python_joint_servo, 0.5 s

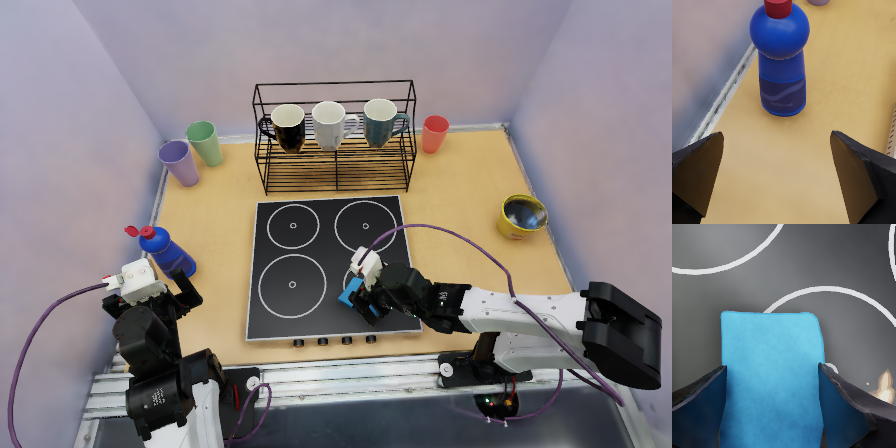R joints 60 67 25 5 6 5, 169 -42 70, 49 63 -60, 79 -61 0, 66. L joints 16 3 29 -40 -5 -1, 166 371 202, 90 37 -23, 38 -93 1, 84. Camera -129 27 879, 52 -2 -85, -7 -100 -2
right.servo_j([1.042, 1.164, 0.433, 0.093, 0.109, 0.079])
right.gripper.move(0.066)
left.servo_j([0.287, 0.045, 0.501, -0.696, -0.093, -0.020])
left.gripper.move(0.084)

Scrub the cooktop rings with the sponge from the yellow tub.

right.servo_j([1.018, 1.350, 0.507, 0.084, 0.096, 0.080])
right.gripper.move(0.024)
left.gripper.move(0.085)
